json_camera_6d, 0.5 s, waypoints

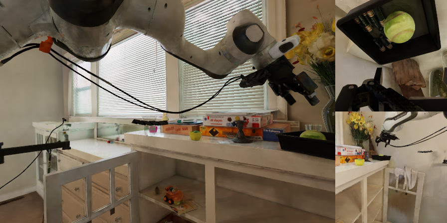R 428 -24 535, 63 77 2, 3 -5 100, 87. Camera 143, -3 -100 -1
{"arm": {"position": [0.428, -0.024, 0.535], "rotation": [-0.774, 0.632, 0.050, 0.025, -0.048, 0.999], "gripper": 0.087}}

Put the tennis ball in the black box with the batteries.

{"arm": {"position": [0.416, -0.022, 0.529], "rotation": [-0.793, 0.609, 0.026, 0.021, -0.016, 1.000], "gripper": 0.088}}
